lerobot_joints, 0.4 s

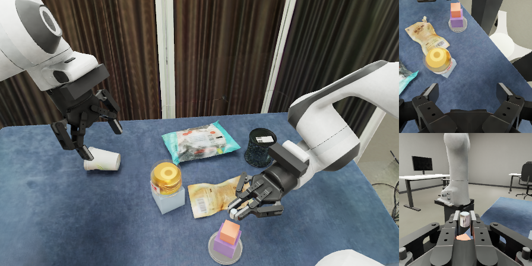R joints 133 -36 -145 -132 33 90 160, 306 -118 148, -58 81 -6, 81 58 1, 15. L joints 27 -12 -25 -137 -28 109 92, 407 173 255, -23 -38 -90, -86 51 0, 85. Camera -57 -3 722, 73 -5 -68, -4 -100 3
{"right_j1.pos": 133.1, "right_j2.pos": -36.1, "right_j3.pos": -145.2, "right_j4.pos": -131.5, "right_j5.pos": 33.1, "right_j6.pos": 90.3, "right_j7.pos": 160.2, "right_grip.pos": 17, "left_j1.pos": 27.1, "left_j2.pos": -11.5, "left_j3.pos": -25.2, "left_j4.pos": -136.8, "left_j5.pos": -28.1, "left_j6.pos": 108.6, "left_j7.pos": 91.7, "left_grip.pos": 100}

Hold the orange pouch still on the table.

{"right_j1.pos": 135.5, "right_j2.pos": -41.6, "right_j3.pos": -148.7, "right_j4.pos": -130.1, "right_j5.pos": 32.7, "right_j6.pos": 90.8, "right_j7.pos": 158.6, "right_grip.pos": 0, "left_j1.pos": 27.1, "left_j2.pos": -11.5, "left_j3.pos": -25.2, "left_j4.pos": -136.8, "left_j5.pos": -28.1, "left_j6.pos": 108.6, "left_j7.pos": 91.7, "left_grip.pos": 100}
